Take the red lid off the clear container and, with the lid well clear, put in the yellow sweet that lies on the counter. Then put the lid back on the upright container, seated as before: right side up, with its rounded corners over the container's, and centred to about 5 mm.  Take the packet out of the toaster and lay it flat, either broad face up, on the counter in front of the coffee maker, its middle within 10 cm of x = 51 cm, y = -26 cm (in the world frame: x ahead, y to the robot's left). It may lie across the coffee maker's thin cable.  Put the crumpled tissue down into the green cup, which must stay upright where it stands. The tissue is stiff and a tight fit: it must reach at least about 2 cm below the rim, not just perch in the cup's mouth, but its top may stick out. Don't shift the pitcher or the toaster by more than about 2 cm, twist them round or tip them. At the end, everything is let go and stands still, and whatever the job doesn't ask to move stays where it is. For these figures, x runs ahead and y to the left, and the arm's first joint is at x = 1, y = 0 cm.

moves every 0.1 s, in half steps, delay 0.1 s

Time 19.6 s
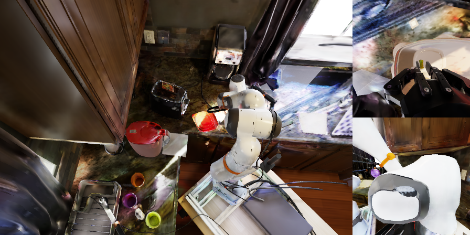C563 R605841441520598495404519481025e580704351

R498496500
hold
hold
hold
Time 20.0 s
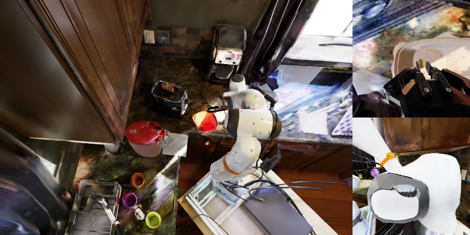C563 R605840441520598495404519481025e581703350

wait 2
R494478499
R490456500
R482408501
R475366504
R463334507
R451318503
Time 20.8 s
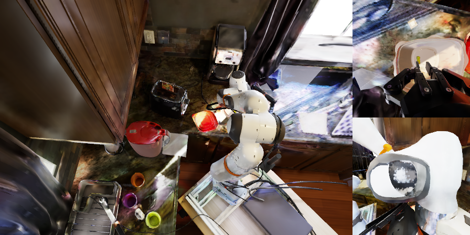C563 R601830441518598495404517480025e582702343

R414370481502498500500
R382428462501496504500
R361500445501496508500
R352550433499496510500
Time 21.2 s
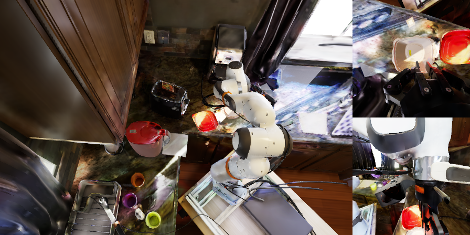C563 R588810439515599497404514476025e585701330

R353576429500496510500
R354584434502496510500
R356584436504496511500
R354582436504496513500
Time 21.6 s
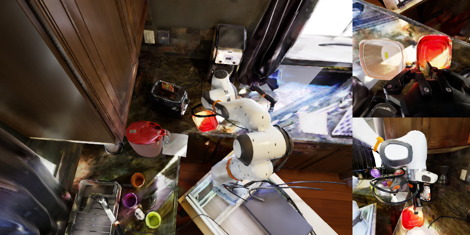C563 R565820429509600496405507470025e585701327

R359582440504496513504
R363584443504496515500
R395588460503500509500
R425594475
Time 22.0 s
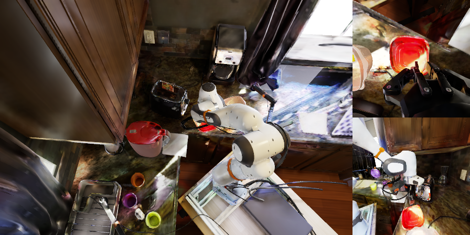C563 R543832418501600498406500465028e583701329

R461582492
R481570505500506498500
R492556511500506498500
R494544511500506498500
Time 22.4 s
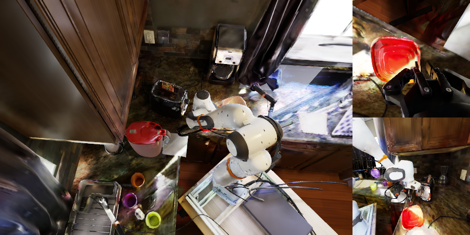C563 R537842415499600498407498464028e578701335

R494532511
R495522509
R493514509
R493510509
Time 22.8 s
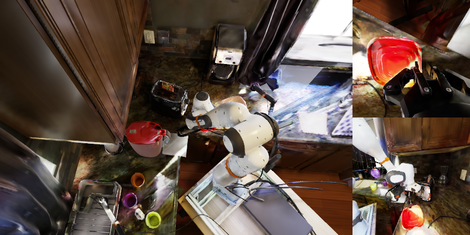C563 R537845415499600498406499465028e576701338

R493508509
R493508509
R493508507
R495508507
R495504505
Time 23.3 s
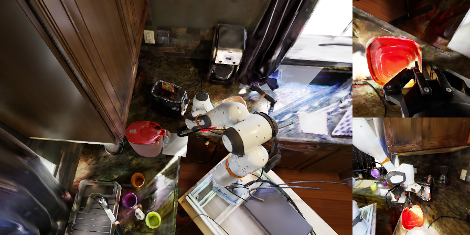C563 R537846416499600498406499465028e575701339

R497502506
hold
hold
hold
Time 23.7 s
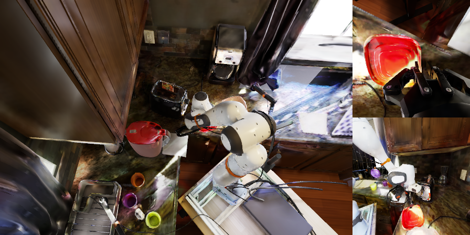C563 R536847416500600498406499466028e574701341

hold
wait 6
R502498498500500500472
R502498498500500500472
R502498498500500500474
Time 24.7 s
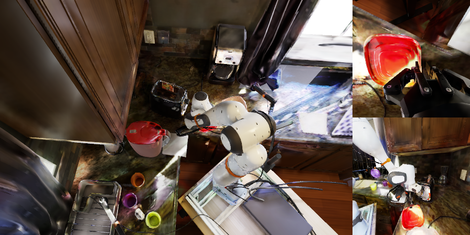C563 R536847417500600498406499467015e574701341

R502498498500500500485
R502498498500500500491
R502498498500500500491
R502498498500500500491
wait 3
R501500496
R501478496
R501458496
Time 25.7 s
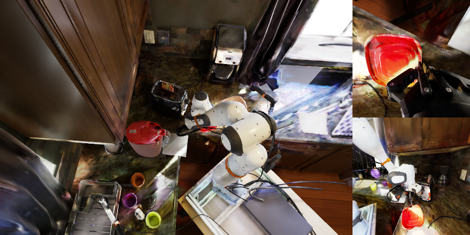C563 R536847417500600498406499467009e575701340

R500410498
R500370502
R509336507
R518318513
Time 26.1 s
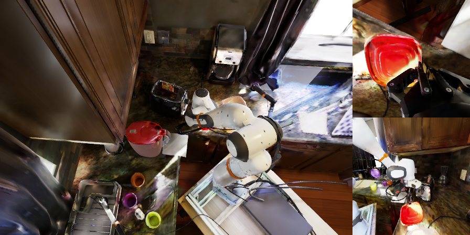C563 R536836416499600497406498467009e580701332

R565356528
R607400544
R645458556503498496491
R664496565500494498491
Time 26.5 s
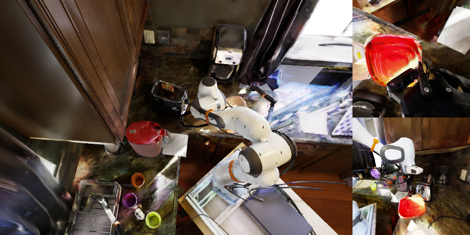C563 R547814420499600499405499469009e590702318

R666514569498494498491
R661520571498492498491
R641522572501492496491
R625526571501492494491
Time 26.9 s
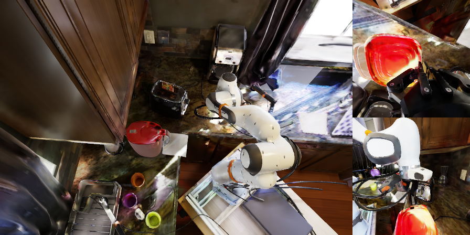C563 R569815426498600499405497469009e591702318

R588532562501492494491
R561536552501492494491
R535530540501494494491
R519522533501494494491
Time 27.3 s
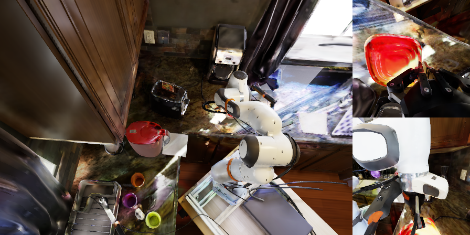C563 R581818431498600499405498468009e591701322

R512512528501494496491
R510508528503494496491
R510506526503494496491
R510506526503494496491
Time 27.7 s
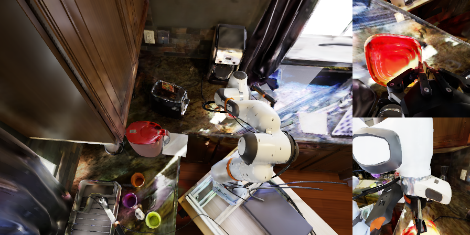C563 R582819432499600499406498467009e589701325

R509506522
R508506515
R505504509
hold
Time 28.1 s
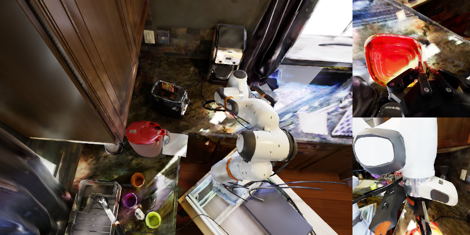C563 R584820434500600499406500466009e589701327

hold
R496498497
R496498497
R496498497
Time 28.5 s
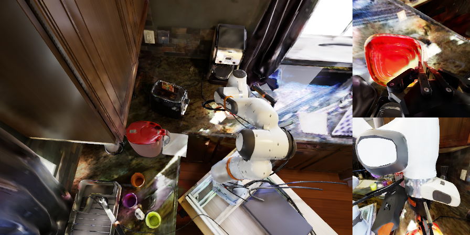C563 R584820435501600499406500465009e588701328

R498498498
R499498496
R499498496
R499496496
R498496498
R496510497498502500491
R496524497
R497532495
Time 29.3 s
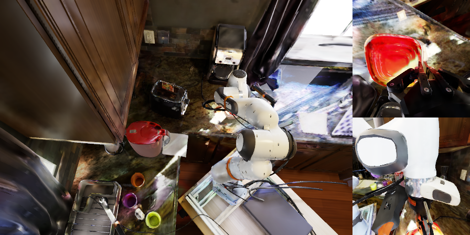C563 R584820435501600499406500465009e588701328

R498538498
R498532500
R498524502
R498516502
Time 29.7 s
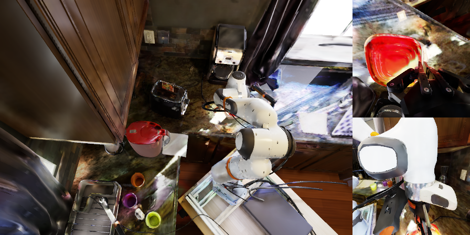C563 R583823434501600499406500465009e588701330

R498512502
R498510502498504502516
R498508502498504502516
R496504501500504502516
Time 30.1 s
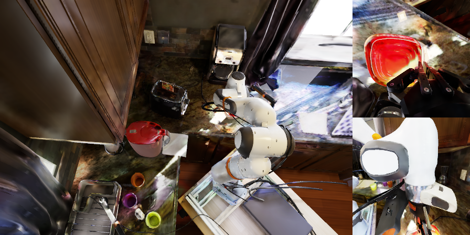C563 R584825434501600498406501465014e587701331

R498502502500502500507
hold
hold
hold
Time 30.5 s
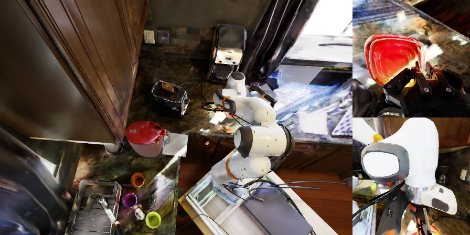C563 R583825435501600498406500466025e587701331

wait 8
R496474501
R494450501
R458416510502490502500
R425390515501478504500
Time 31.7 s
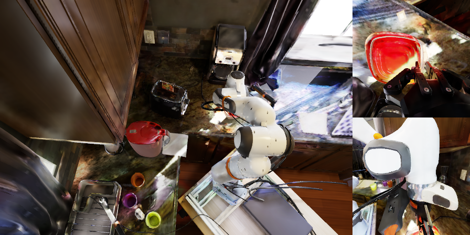C563 R582823436501600499406501466025e587701331

R381390525503466507508
R352402530505456509508
R339418536505450509511
R339430538503446507500
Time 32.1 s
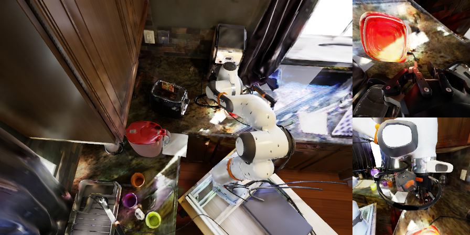C563 R564807441498600503412500453034e587701328

R342436543503446507508
R345438550503446505505
R344440555503446505509
R344442557501446504505
